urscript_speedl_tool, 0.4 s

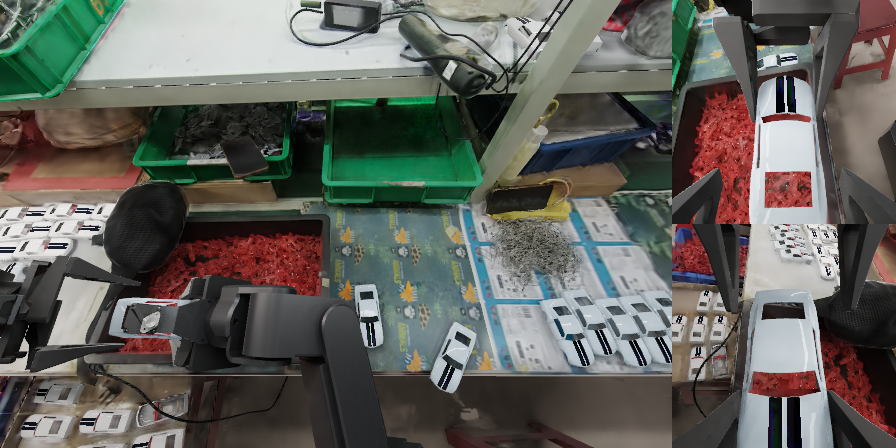R -219 380 84, -86 49 14, 5 -20 98, 51. L -286 351 86, 78 62 9, -5 21 -98, 72. Camera 634, -3 85 52, 100 4 0

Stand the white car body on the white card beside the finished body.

speedl(in_tool([0.016, 0.002, -0.002, 0.00, 0.02, 0.00]), a=5) # right
rq_move(157) # right
speedl(in_tool([-0.007, 0.001, 0.031, 0.00, 0.00, 0.00]), a=5) # left
rq_move(67) # left
